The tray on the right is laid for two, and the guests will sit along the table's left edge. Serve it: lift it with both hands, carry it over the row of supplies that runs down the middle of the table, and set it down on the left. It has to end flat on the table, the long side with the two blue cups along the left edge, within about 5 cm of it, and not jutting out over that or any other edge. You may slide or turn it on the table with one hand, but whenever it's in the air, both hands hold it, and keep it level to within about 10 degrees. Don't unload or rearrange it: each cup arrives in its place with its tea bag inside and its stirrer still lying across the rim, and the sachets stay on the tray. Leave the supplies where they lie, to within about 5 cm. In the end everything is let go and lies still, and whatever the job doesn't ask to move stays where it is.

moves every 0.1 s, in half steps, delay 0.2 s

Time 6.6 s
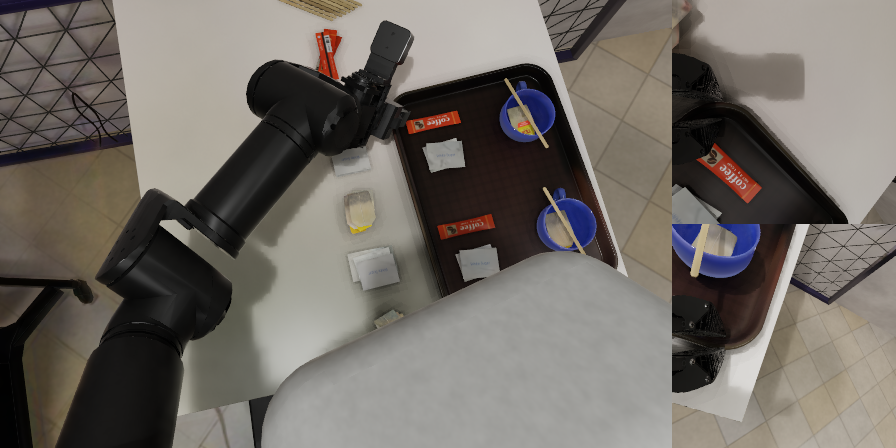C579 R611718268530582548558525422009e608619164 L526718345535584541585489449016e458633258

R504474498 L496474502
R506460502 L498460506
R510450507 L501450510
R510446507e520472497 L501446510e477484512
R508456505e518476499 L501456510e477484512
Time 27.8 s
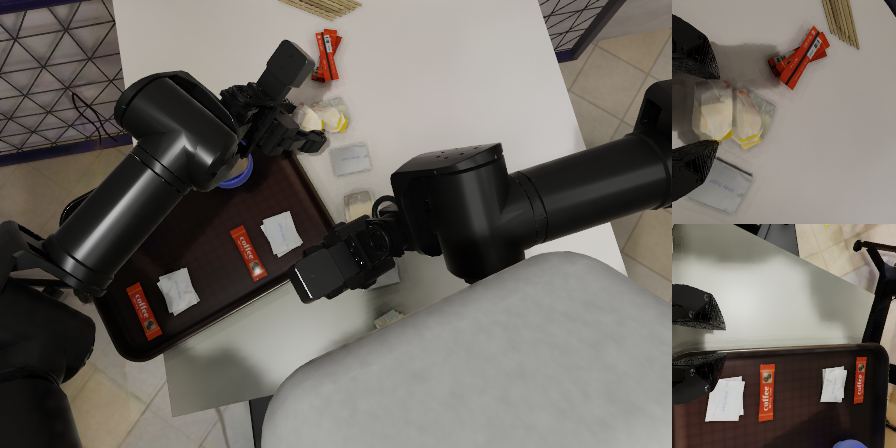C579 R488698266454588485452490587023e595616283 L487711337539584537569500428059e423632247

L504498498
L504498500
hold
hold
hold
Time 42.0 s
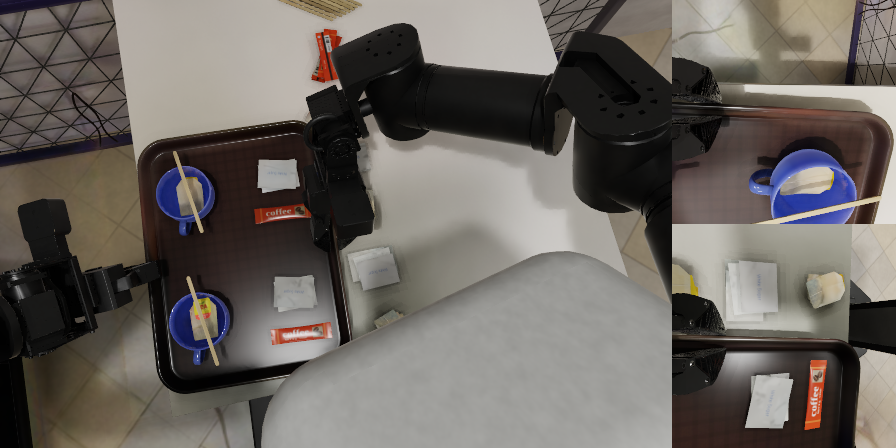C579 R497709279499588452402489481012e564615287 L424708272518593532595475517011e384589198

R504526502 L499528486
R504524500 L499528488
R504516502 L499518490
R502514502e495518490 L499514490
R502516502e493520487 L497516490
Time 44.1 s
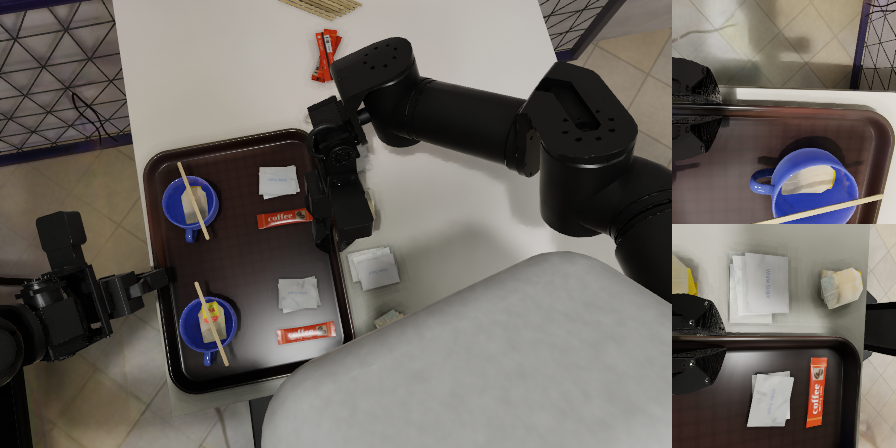C579 R498717279500588452403489480012e558621283 L425717270518593532595476518011e384594199

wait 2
R502502502500500498515 L498500500500500500514
R502502502500500498515 L498500500500500500514
R500500500500500500513 L500500502500500500511
R496498496500500502505 L508500501500500498505
R496498498 L508500503
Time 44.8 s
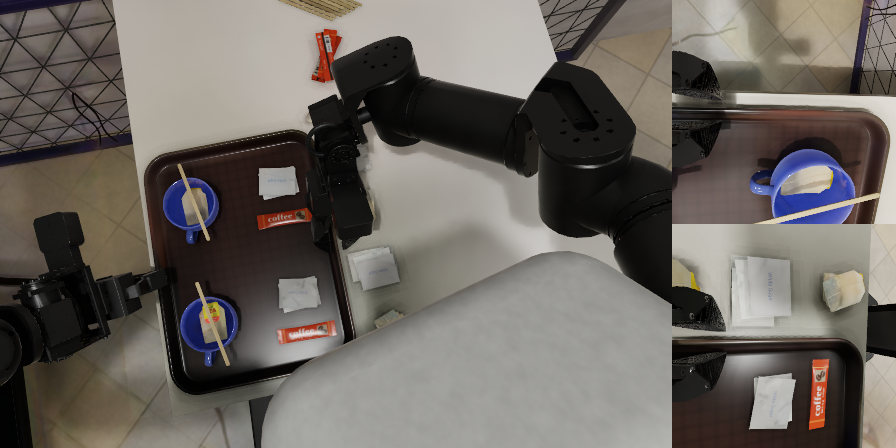C579 R498717280501588453402490480022e558621283 L423717270517593531595477519021e384593199

L506498502
L504500500
hold
R500486500 L498486500
R502472500 L494472500
R508446503 L484444499
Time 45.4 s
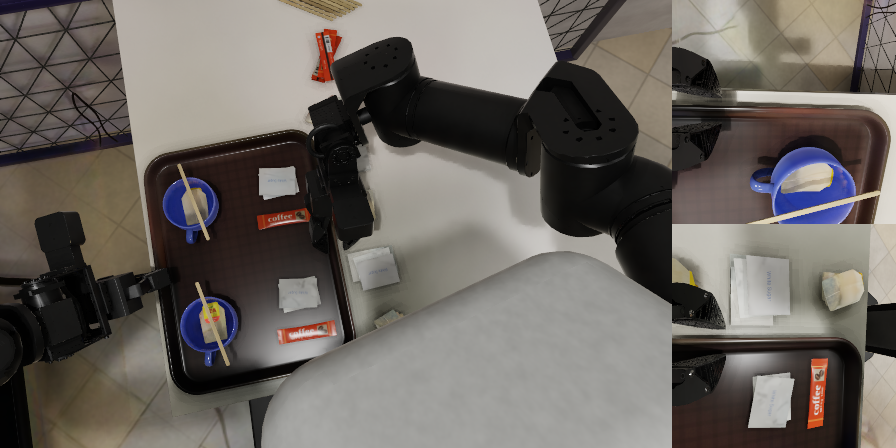C579 R498717280500588452402490481025e560621283 L424717270517593531595476519024e384592199

R510426501 L480424499
R508416503500498500520 L476414500502500502521
R508416503500498500520e545478513 L476414500500500502521
R508434503500498500514e537484509 L480432501500500500516
R504450498500500502505 L484446503502500500506
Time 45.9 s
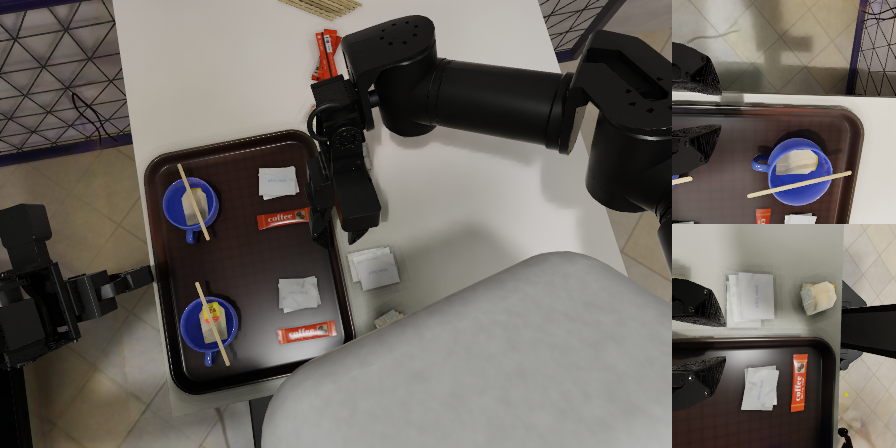C579 R500701280501588452402490481035e569615288 L421701269518593531595476519034e384582194

R504474500 L492472499
R502490502 L496490502
hold
hold
hold
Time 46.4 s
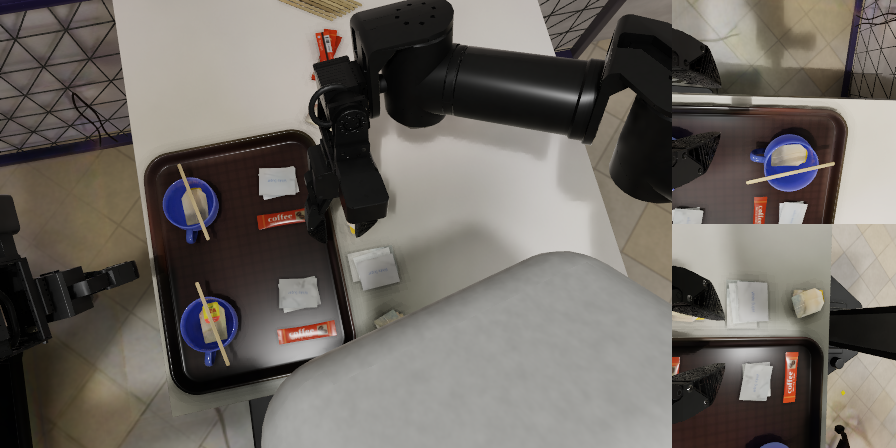C579 R500692280500588452402490480044e574612289 L418692269518593531595476519044e385575191

hold
hold
hold
hold
hold
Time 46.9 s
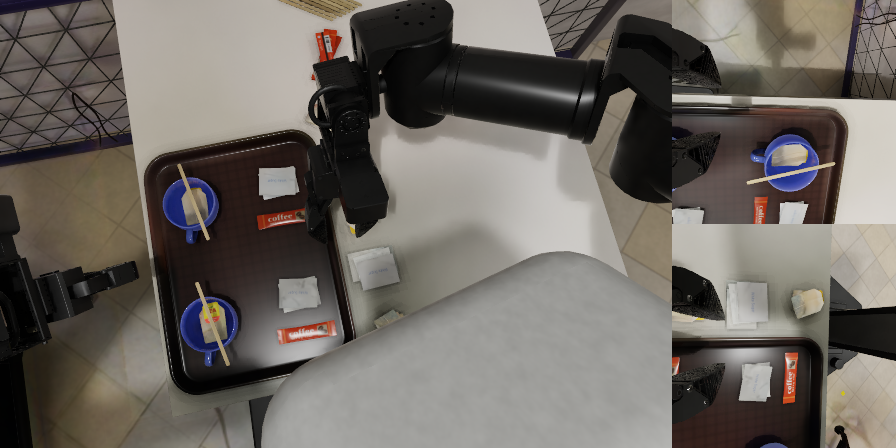C579 R500692280500588452402490480044e574612289 L418692269518593531595476519044e385575191

hold
hold
hold
hold
hold
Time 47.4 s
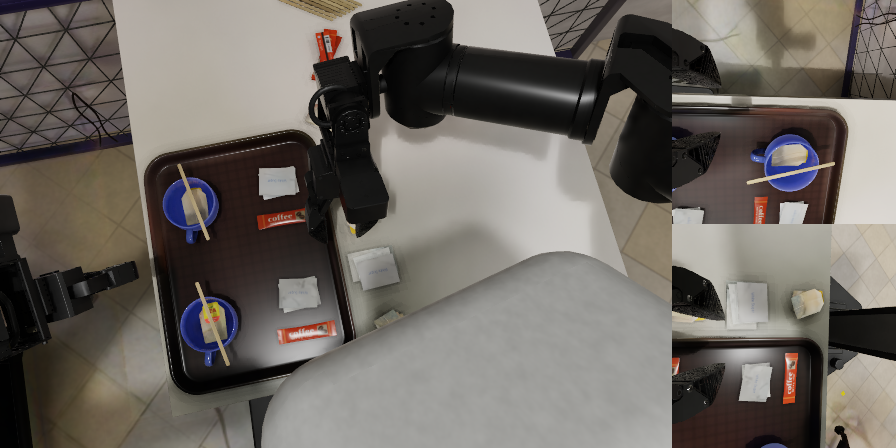C579 R500692280500588452402490480044e574612289 L418692269518593531595476519044e385575191

done
